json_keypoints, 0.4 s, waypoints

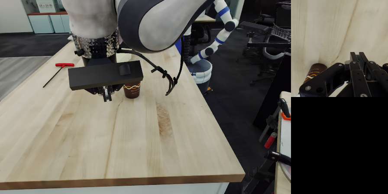R 606 351 110, 22 -20 -95, 65 76 0, 10. Camera 277 619 385, 48 -67 -56, -82 -57 -2
{"arm": {"points": [578.6, 374.7, 224.6, 595.8, 339.9, 110.0, 615.3, 362.5, 110.0]}}

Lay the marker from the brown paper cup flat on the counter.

{"arm": {"points": [562.4, 395.1, 160.8, 598.6, 350.8, 54.9, 611.7, 366.0, 54.9]}}
